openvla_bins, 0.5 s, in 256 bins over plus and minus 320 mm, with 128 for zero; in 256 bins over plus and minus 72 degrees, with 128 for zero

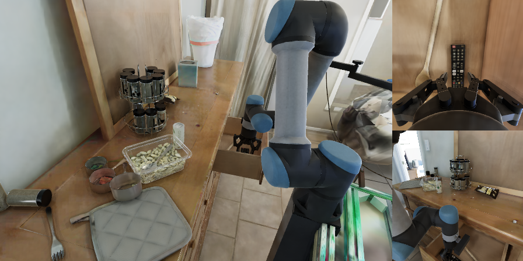R 248 110 1167, -5 85 53, 97 17 -19, 56. Camera 799, 4 -84 -53

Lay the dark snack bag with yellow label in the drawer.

128 83 102 128 128 128 167
